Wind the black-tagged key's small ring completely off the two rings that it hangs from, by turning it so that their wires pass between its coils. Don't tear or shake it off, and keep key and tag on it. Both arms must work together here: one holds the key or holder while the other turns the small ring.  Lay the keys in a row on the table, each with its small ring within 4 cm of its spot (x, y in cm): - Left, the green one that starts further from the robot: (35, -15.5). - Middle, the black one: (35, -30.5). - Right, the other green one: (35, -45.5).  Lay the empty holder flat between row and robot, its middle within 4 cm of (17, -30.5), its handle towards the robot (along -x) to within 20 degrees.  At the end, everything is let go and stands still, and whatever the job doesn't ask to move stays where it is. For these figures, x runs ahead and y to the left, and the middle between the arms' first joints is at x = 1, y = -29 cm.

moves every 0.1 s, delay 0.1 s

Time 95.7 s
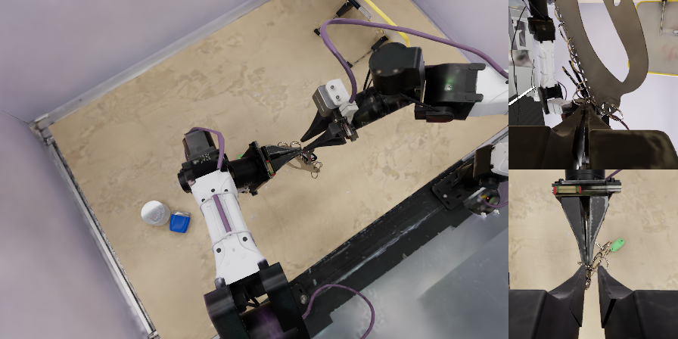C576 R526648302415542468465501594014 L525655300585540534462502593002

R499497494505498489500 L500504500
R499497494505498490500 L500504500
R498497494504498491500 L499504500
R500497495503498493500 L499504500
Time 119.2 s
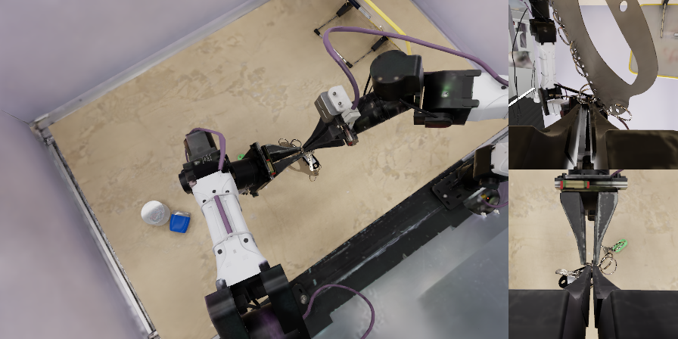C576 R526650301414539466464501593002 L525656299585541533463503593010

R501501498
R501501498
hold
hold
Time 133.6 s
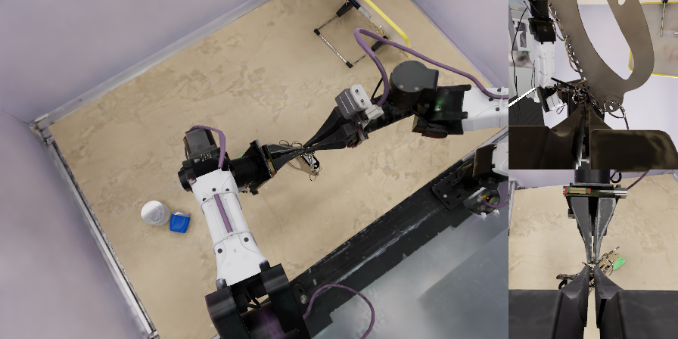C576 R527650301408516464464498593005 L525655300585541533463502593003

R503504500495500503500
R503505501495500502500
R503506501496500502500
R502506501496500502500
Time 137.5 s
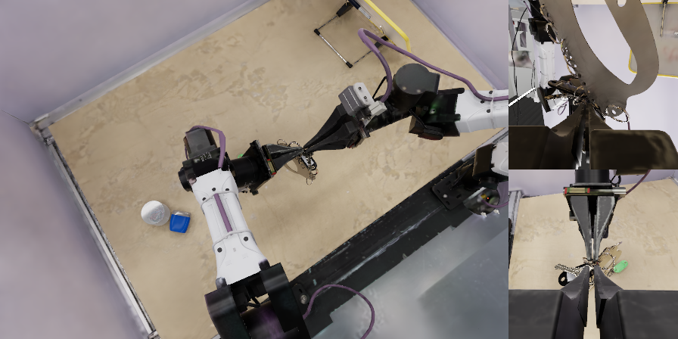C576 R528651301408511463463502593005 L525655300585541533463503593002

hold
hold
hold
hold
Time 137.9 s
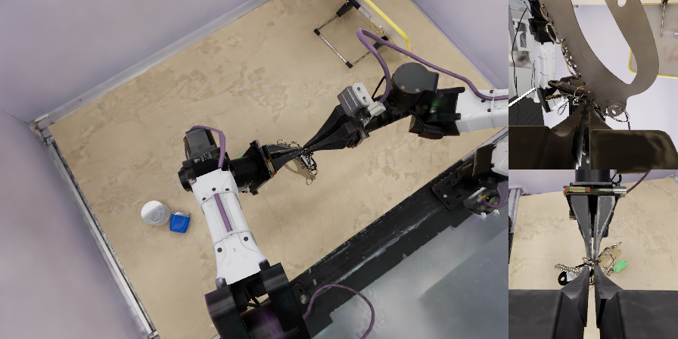C576 R528651301408512463463501593005 L525655300585542533463503593002

hold
hold
R502500500
R503500501
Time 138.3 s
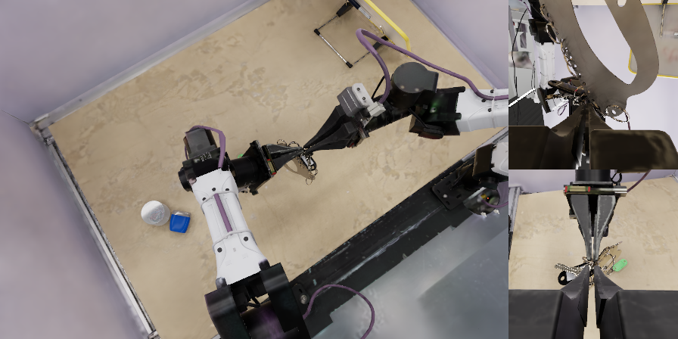C576 R528651301408513463463500593005 L525655300585542533463502593002

R502500501
hold
hold
hold
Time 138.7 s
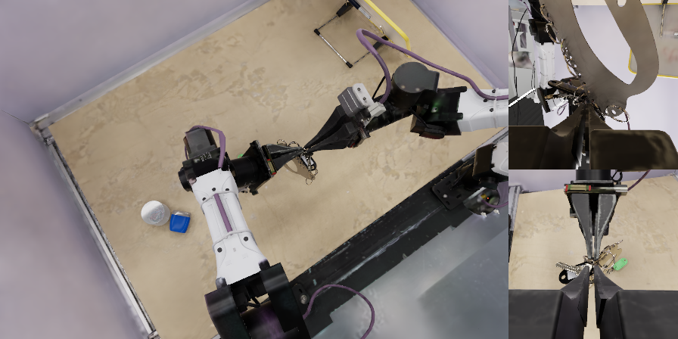C576 R528651301408513463463501593005 L525655300585542533463502593002

hold
hold
R501500500500501500494
R501500500500500500494
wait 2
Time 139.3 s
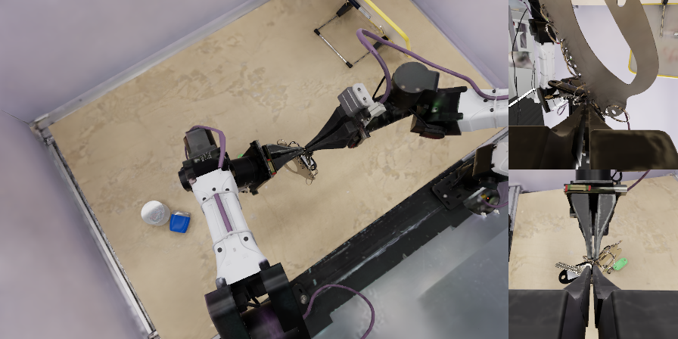C576 R528651301408514463463501593002 L525655300585542533463502593002

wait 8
R501498500
R501496500
R501494500
R501493500
R500493501
R499494501
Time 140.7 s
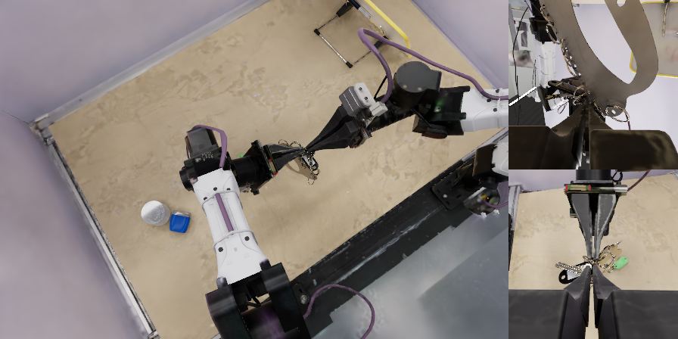C576 R529651301408514463463501593002 L526655300585541532464502593002

R499494501
R498494501
R498494501
R498494501
R498494501
R498494501
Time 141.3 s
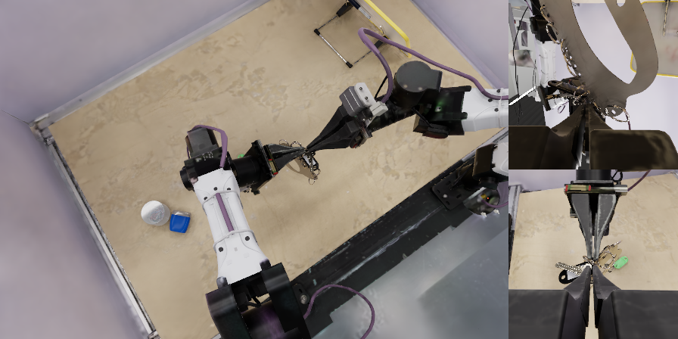C576 R529651301408515463463501593002 L526655300585541532464503593002

R498495501
R498495501
R499495501
R499495501
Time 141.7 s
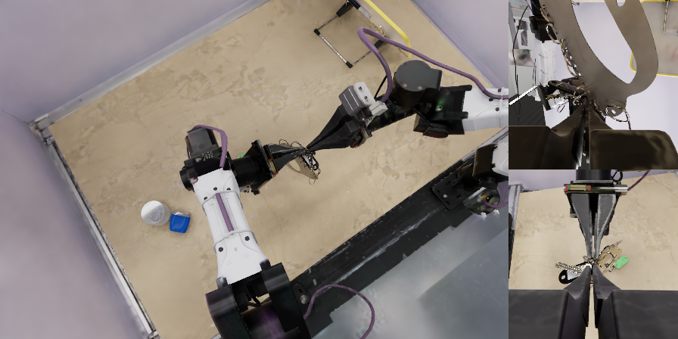C576 R529651301408515463463501593002 L526655300586540532464503593002

R499495501
R499496501
R499496501
R499496501
R499496500
R499496500
R499496501
R499496500 L499501500500499501514
R499496500 L499501500500499501508
R499496500 L498500499500500501506
R499496499 L500500498
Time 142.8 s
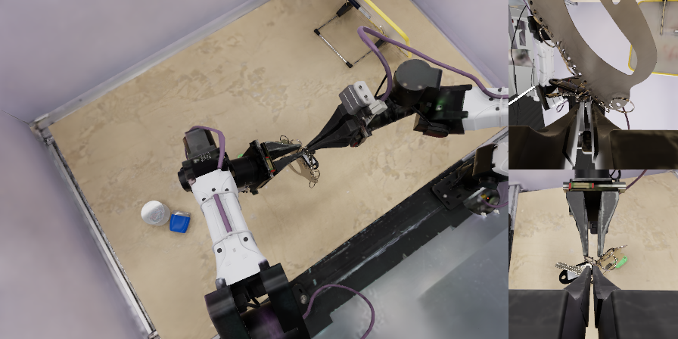C576 R529651302408515464464501593002 L525655300585540534462502593011

R499496498 L497498496
R499496498 L492496494
R500497498 L489495492503502504500
R500498498 L490498490505503506500
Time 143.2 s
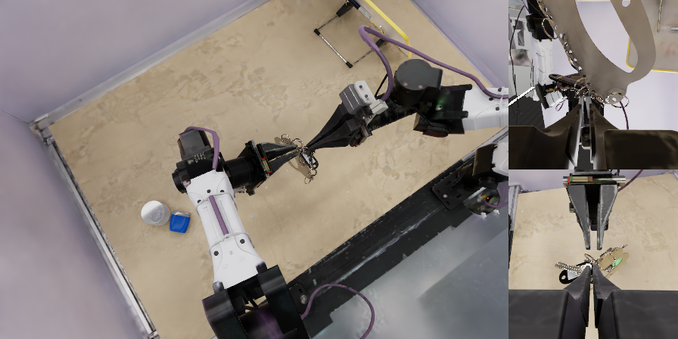C576 R529650302408515464464501593002 L523653300585540535462501592010

R504498499501498500498 L495504488508505510540
R507499499501496498498 L499506488512506515540
R513499500502493496498 L501506488516507518539
R517501501503492494498 L502507488518507520512
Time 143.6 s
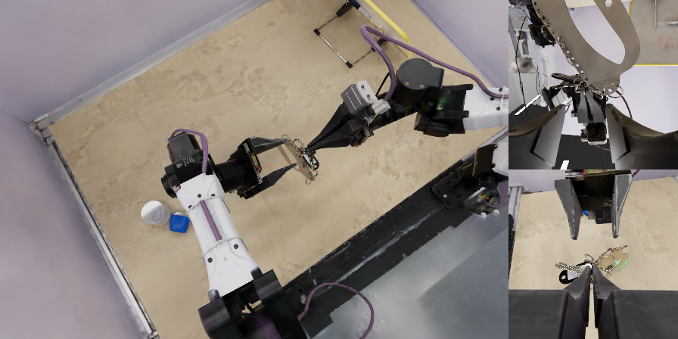C576 R529649301408514463462500593002 L519653298582543537462492592048

R523503501505489492498 L501511489519506521508
R528507499505487490498 L500515491519506521500
R532510498506484488498 L499515493519506522500
R536512497506483486498 L498514494520506522500
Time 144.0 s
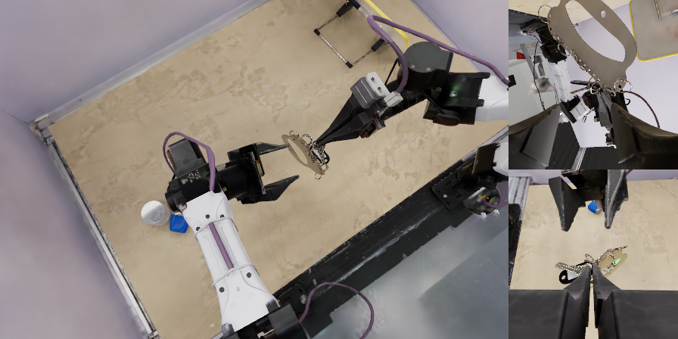C576 R533646303412517456455497589002 L520652294576550541470471591059

R538514495505482485498 L497514495520506523500
R541516494505481484498 L497514495520506523500
R543517492504480483498 L496514496521506523500
R545518491503480483498 L496514496521506523500
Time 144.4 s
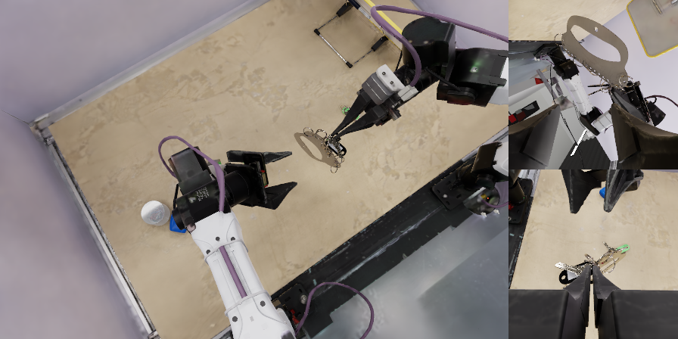C576 R541644305421529447442492581002 L519654291568555549482448584059

R546521490502480481498 L497513499526514527500
R548526489500480480498 L497511502532523531500
R540525487497484482498 L497509504536531536500
R532521485494488485498 L498508505539535538500
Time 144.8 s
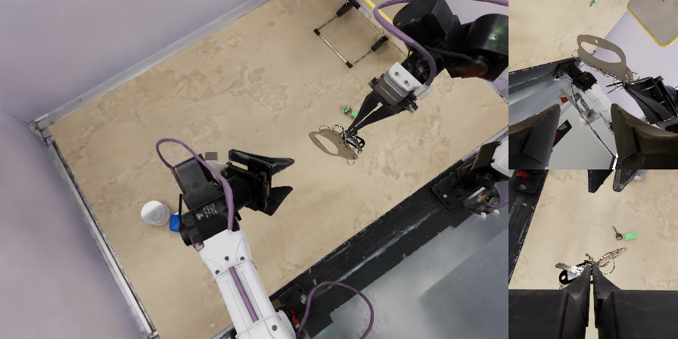C576 R549644307432541439430489571002 L519655289561557554504429570059

R524516484492492489498 L498506506541538540500
R518511486492495491498 L500507506541539540500
R513509488492497493498 L500508506541540541500
R511508490492497493498 L500507506541539541500
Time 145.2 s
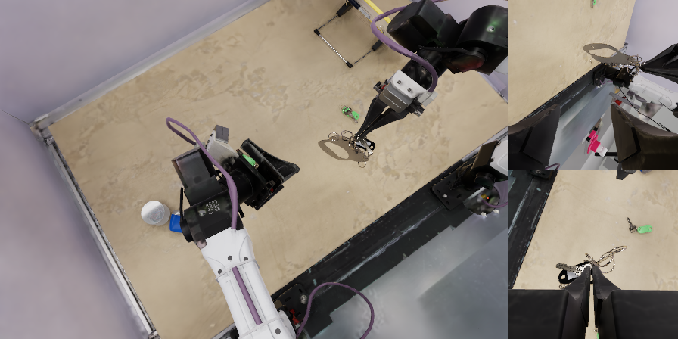C576 R554647306438546436425492566002 L518656289560557555547418533059

R510507491492498493498 L499505506542539541500
R508507493493499494498 L498503506542539541500
R506503495495500496498 L498500507543540541500
R504500496498500498498 L498500508543540541500
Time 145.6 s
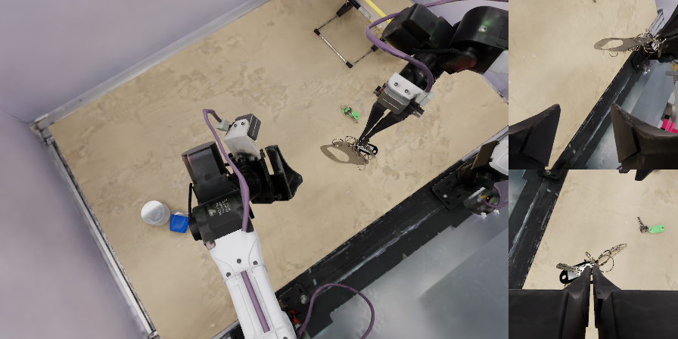C576 R555648304442545432424499565002 L518657288560558554576436484059

R503500498 L498500508543540541500
R502501499 L498500507543539541500
L508504508537530525500
L518510509530523509500
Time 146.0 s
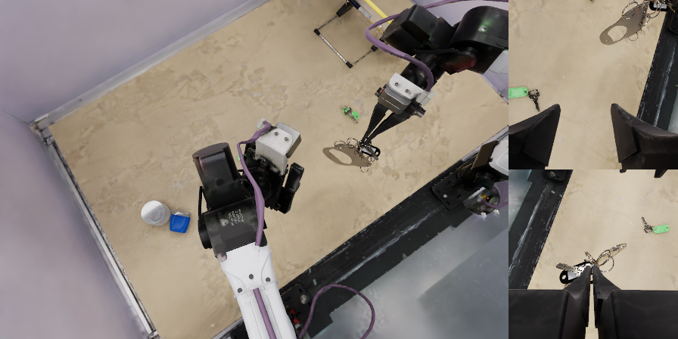C576 R556648303443545431424501565002 L518655289560558556577479440059

L526513512524517494500
L533508515523515486500
L536501516524514482500
L539494516525514480500
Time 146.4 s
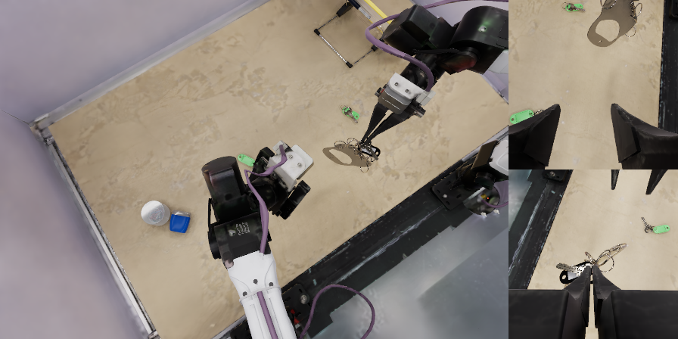C576 R556648303443545431424501565002 L523662289568546557568490427059

L530489514520511485500
L528487513520511486500
L525487512518510487500
L526494509515510486500
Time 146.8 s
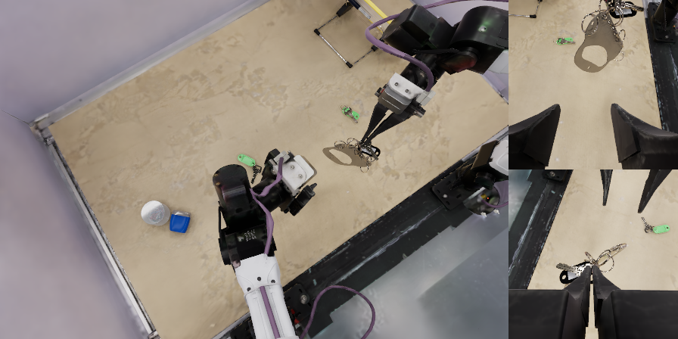C576 R556648303443545431424501565002 L530662292578525558561493421059

L521496506511508489500
L518492506511507491500
L516490504512506493500
L517494503510506493500
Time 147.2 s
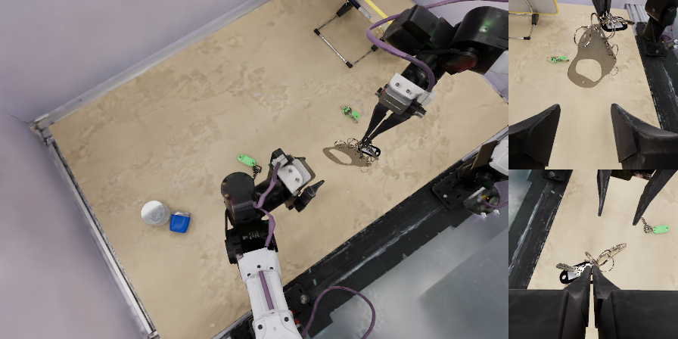C576 R556648303442545431424501565002 L534663294582513556557492418059

L518497501509506493500
L517497501509505493500
L517496501509505493500
L514495500508504495500
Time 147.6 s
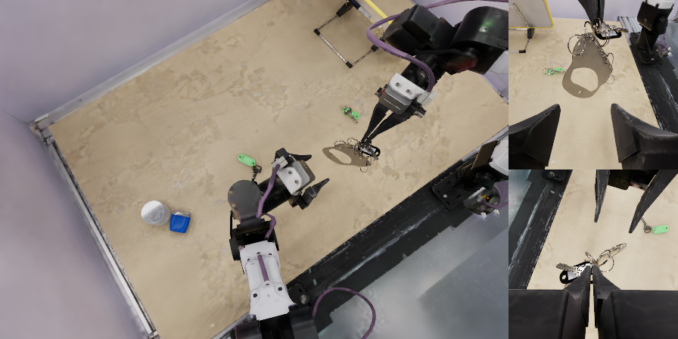C576 R556648303442544432424500565002 L538664295585503553553493415059

L511493499507502497500
L508493498506501499500
L507496497504501499500
L507500498
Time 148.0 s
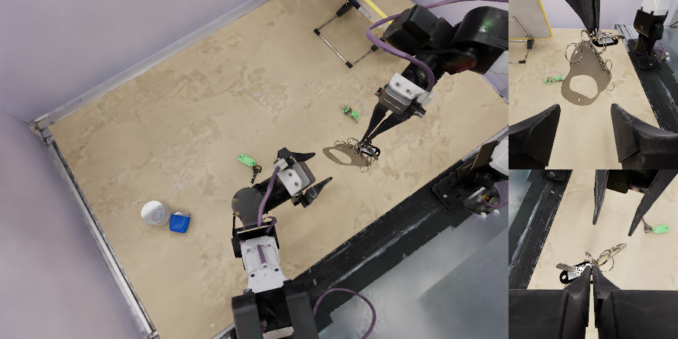C576 R556648303442544432424501565002 L539662296586498551551497414059

L507501497
L506503498
L503503500
L501502501
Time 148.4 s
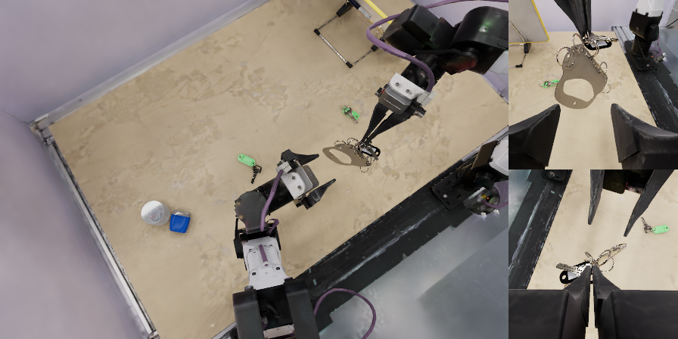C576 R556648303442545432424501565002 L541662294587496549549498413059

L500501502
hold
hold
L499501502
hold
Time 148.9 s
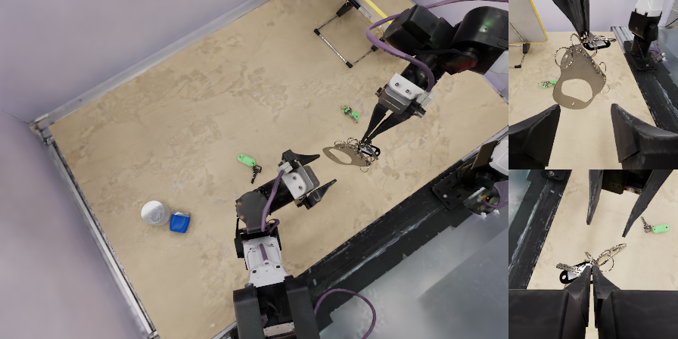C576 R556648304442545432424501565002 L541662294587496549549498413059

hold
hold
hold
hold
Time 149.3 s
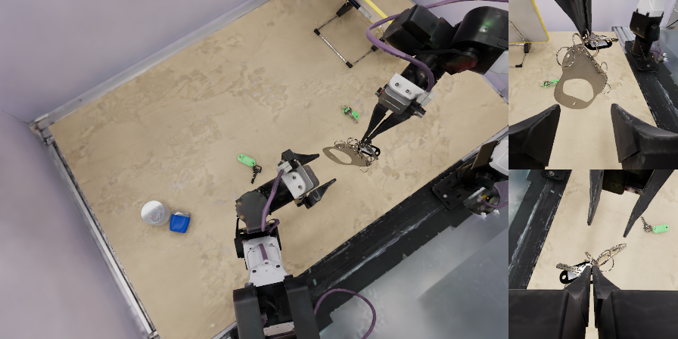C576 R556648304442545432424501565002 L541662295587496550550498413059

R500500500499498500498 L500499503499503500500
R500500500499496500498 L501498506499507500500
R500500499500494500498 L503496510500509500500
R499499500499493500498 L505493511501511500500
R497496501500492501498 L510491509502511501500
R498495500499491502498 L514490507502511501500
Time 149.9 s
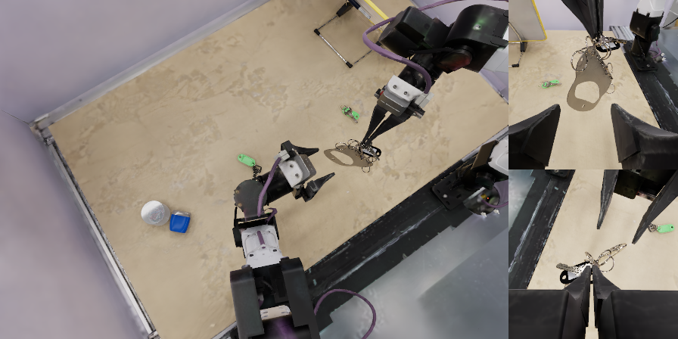C576 R557649303446546430421502562002 L541663299589497546546495411059

R498495500499493502498 L517491507502510501500
R500496499499495502498 L517495507501508500500
R500495499498497501498 L512498504499505500500
R498494500498498502498 L510498503499503500500
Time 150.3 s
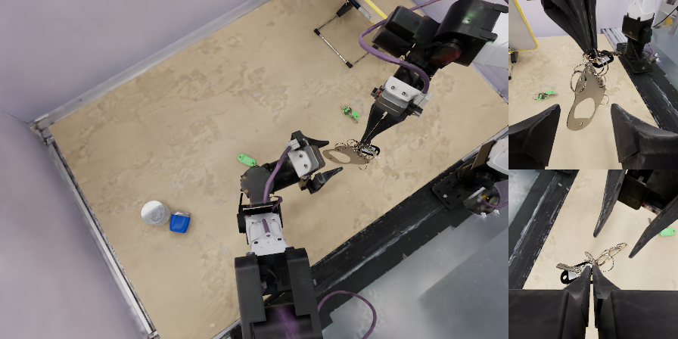C576 R557650303450547427418501557002 L546661301592496538538497408059

R497494500 L509495503
R497496500 L509494504
R498497499 L509493506502501501460
R498497499 L508493506503500501460
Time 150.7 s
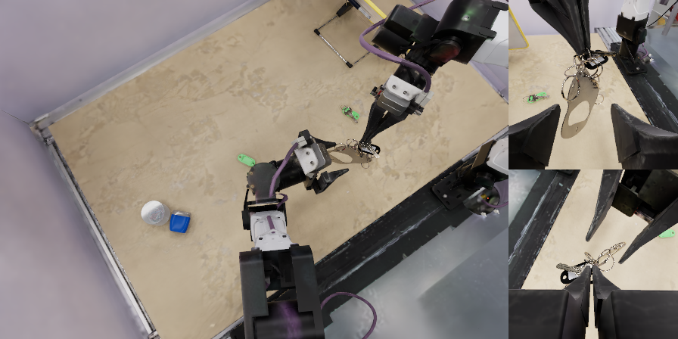C576 R556649304450546427417500556002 L549662301593497536535494407054

R499497499 L506493505503500501464
R499498500 L504493503503500501491
L501492502503499501494
L500492501504499501500
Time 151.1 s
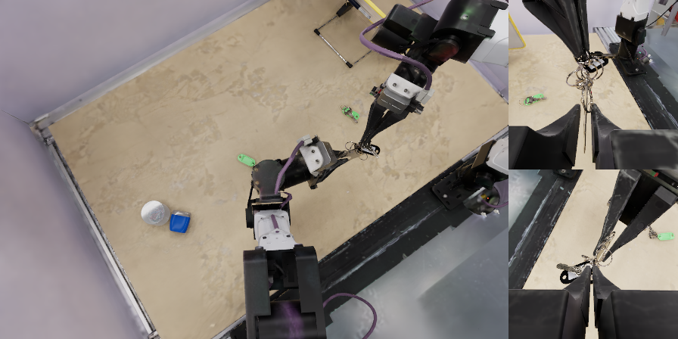C576 R556648303450545426417500556002 L551662301594497535535494407013

L501491500504500501500
L501491498504500501500
L501491498504500501500
L501491499504500500500
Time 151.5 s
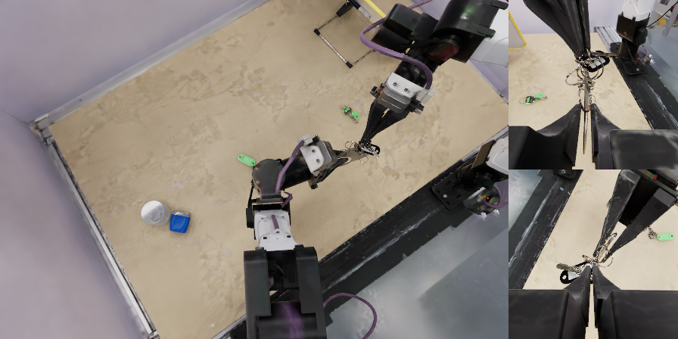C576 R556648304450544426417500556002 L551662301593497536536493407012

L501492499504500500500
L501493498504500500500
L500493498504500501500
L500494498503500501500
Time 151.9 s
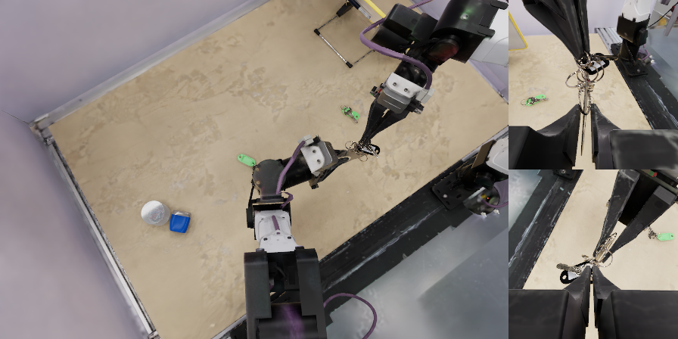C576 R556648304450544426417500556002 L552662301593497536536494407012

L500494499
L500498499
hold
L500503500
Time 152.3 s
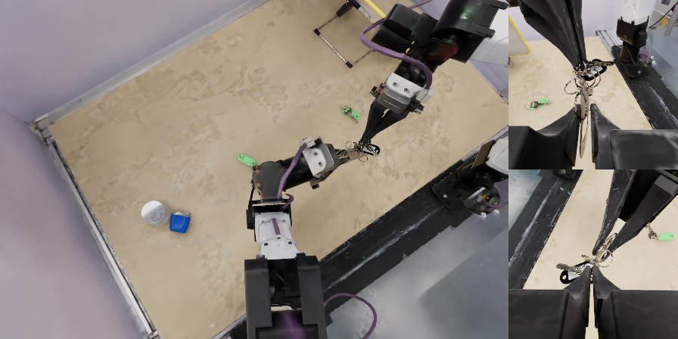C576 R556648304450544426417500556002 L552660301593496536536498407012

L500502500
hold
hold
hold
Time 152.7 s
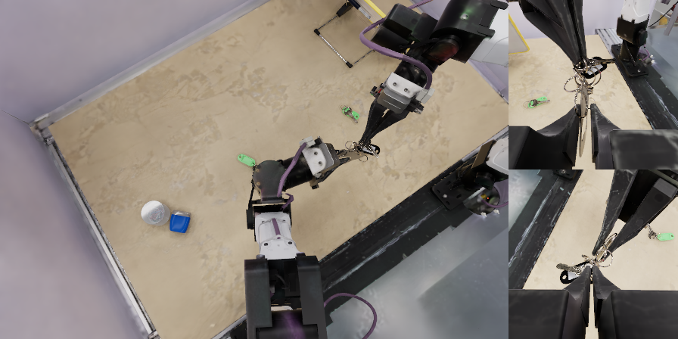C576 R556648304450544426417500556002 L552660301593497536536497407012

L500499500500501499488
L500499500501501499488
L500499500501501500494
hold
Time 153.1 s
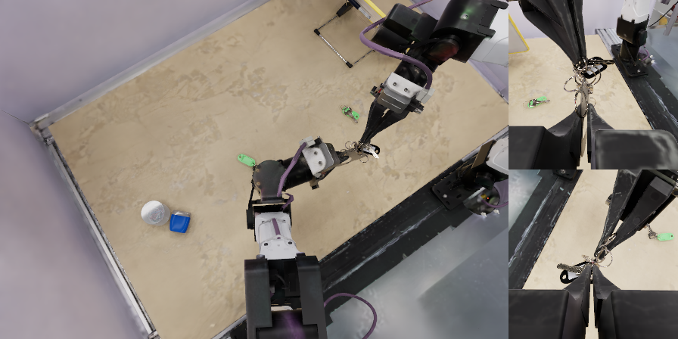C576 R556648304450544426417500556002 L552660301593497536536497407005

hold
hold
hold
hold
hold
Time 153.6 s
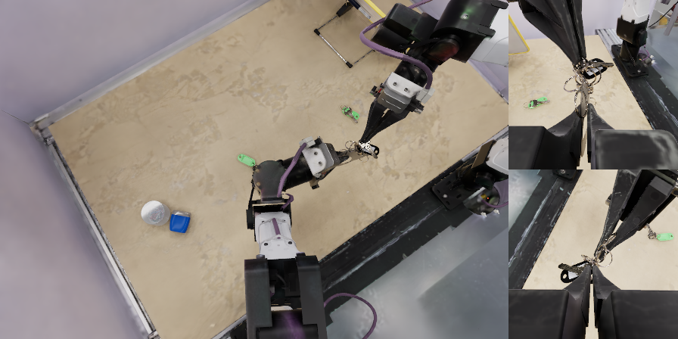C576 R556648304450544426417500556002 L552660301593497536536497407005

hold
R498501503500505500498 L496500503501493504496
R495501507499509500498 L492499504503487509496
R493501510499513500498 L489499505504481513496
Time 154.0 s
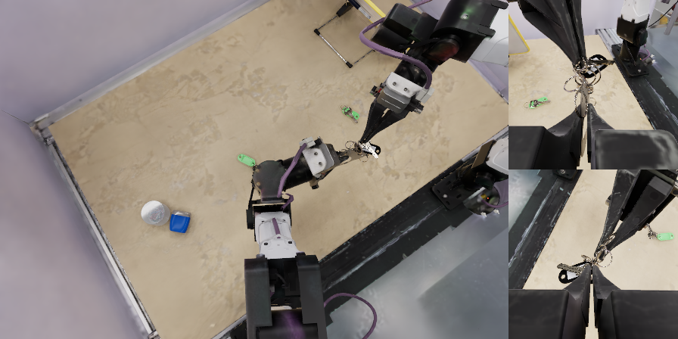C576 R556648304450544426417500556002 L552660301593497536536498407005

R492499512499515501498 L487499506505478516496
R490499513500516502498 L486504507504476517496
R488500515500516502498 L485508508502476518496
R487502516500516502498 L484509508501476519496
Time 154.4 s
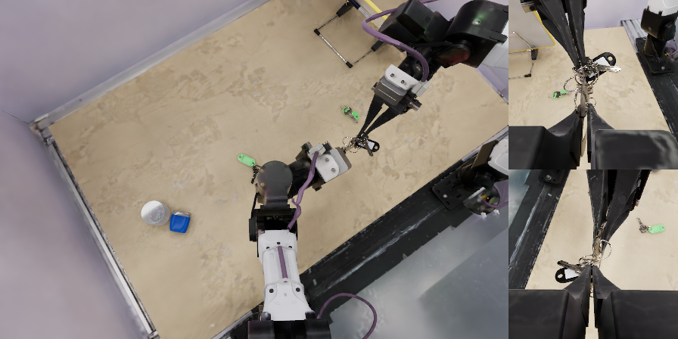C576 R554648306440542432426502567002 L549657303584506554553509416005

R487501517501517502498 L482508508501476520496
R487501518502518502498 L481507508500476520496
R487499520503519502498 L481504509500477521496
R486498521503519503498 L480501511500477521496
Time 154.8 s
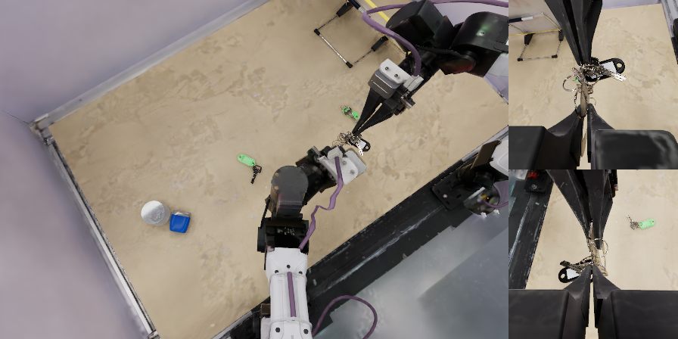C576 R552649309432540439435505576002 L546658304569518570567519429005

R485498522503519503498 L480496512501478521496
R485498522503519503498 L479493512501478521496
R485497522503520503498 L479491512501479521496
R485496522504520504498 L479489512500479521496
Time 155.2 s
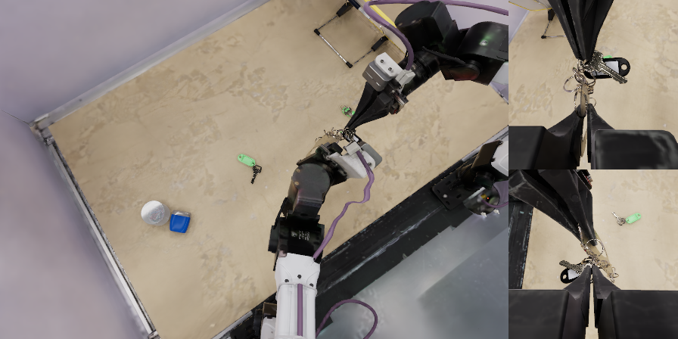C576 R549649312424540449446506584002 L543659307551531580575531441005

R486495521504520504498 L478488512500479521496
R486495520503518506498 L477487512503483523496
R486496519502516507498 L476489512506487526496
R487496517501514508498 L476489512508491528496
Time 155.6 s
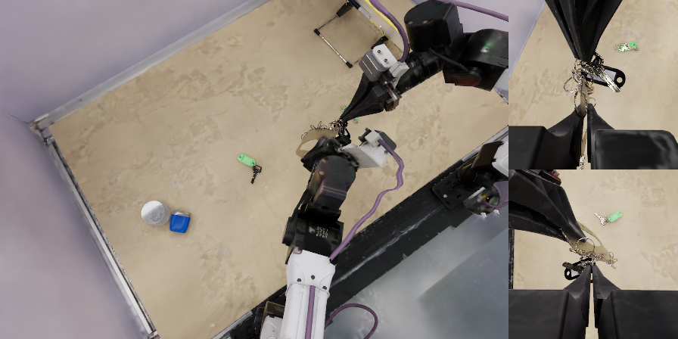C576 R546649316418539459458505590002 L540657309534538586576543451005

R486494517501513509498 L478487513509494530496
R486492518502513510498 L480483514510496530496
R486491518502512511498 L481482514511497531496
R486491518502512511498 L482481514512497531496
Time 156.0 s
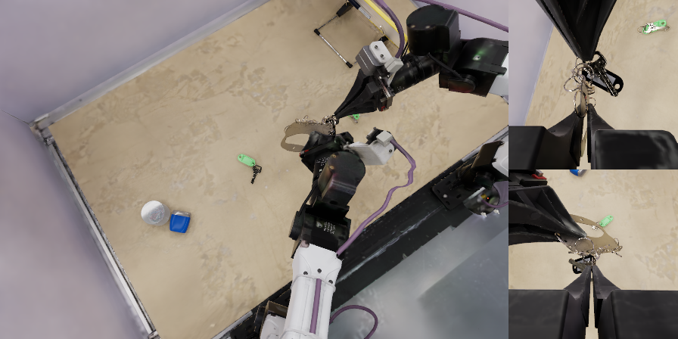C576 R543650319412534466466506594002 L535657313519541589563565457005

R486490518502512511498 L483479515513498531496
R486490518502513511498 L483478515514498530496
R486490518502513512498 L484478515514498530496
R486491517501512512498 L484478515515499530496
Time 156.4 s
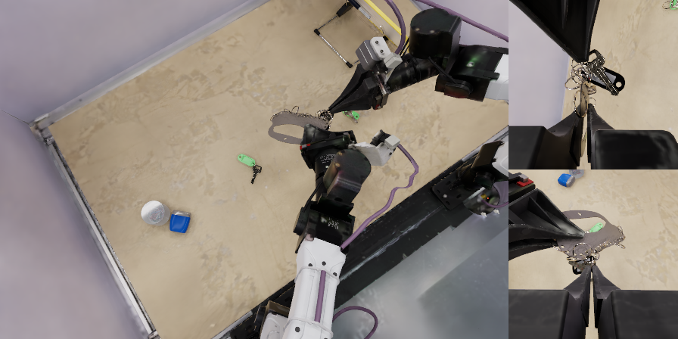C576 R541650322409529472472504596002 L532656315510539592545580461005

R486492517501512511498 L486479514515500530496
R489493514501510509498 L489482510512500523496
R490494513501509508498 L490483509512500521496
R491493513501509509498 L491482508511500519496
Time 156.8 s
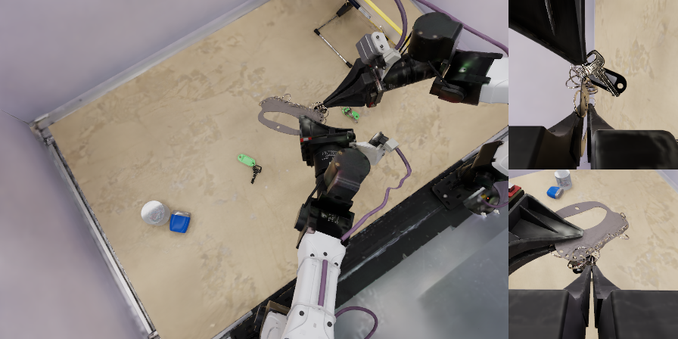C576 R538649325405522479479503598002 L529653319502532595519593468005

R491495512500509508498 L492484508511501519496
R491496512500509508498 L493484508511502519496
R491495513500510508498 L494483508512502520496
R491495513501510509498 L493482508512503519496
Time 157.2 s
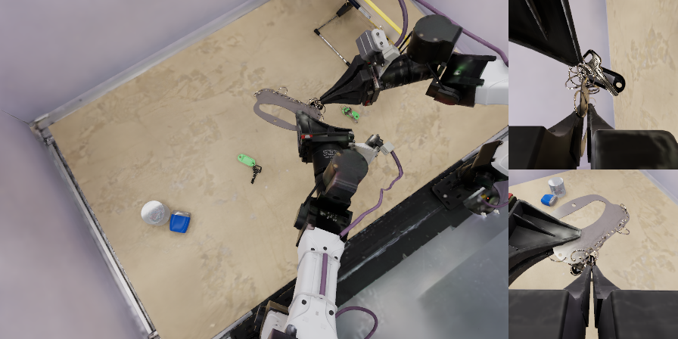C576 R536649327403518483483503599002 L527652321498527596502596473005

R493495510501509507498 L494483506510502514496
R494495508501507506498 L495484504509501509496
R496495506501506505498 L497484502507501504496
R497496504501505504498 L497487501506500502496
